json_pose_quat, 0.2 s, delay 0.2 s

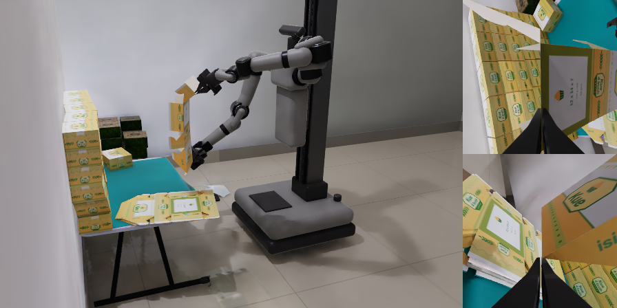R 535 -19 115, 44 90 -1, 56 -27 78, 1. L 521 69 465, 51 -64 -58, -55 28 -79, 1. Base. Camera 1040 1728 824, -35 -87 -34, -93 38 0
{"right": {"position": [0.535, -0.019, 0.115], "rotation": [0.077, -0.382, -0.597, -0.701], "gripper": 0.001}, "left": {"position": [0.521, 0.069, 0.465], "rotation": [0.095, -0.400, 0.793, -0.449], "gripper": 0.001}, "base": [0.000, 0.000, 0.000]}

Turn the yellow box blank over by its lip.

{"right": {"position": [0.545, -0.030, 0.125], "rotation": [-0.033, -0.288, -0.653, -0.700], "gripper": 0.000}, "left": {"position": [0.521, 0.068, 0.469], "rotation": [0.090, -0.399, 0.794, -0.450], "gripper": 0.000}}
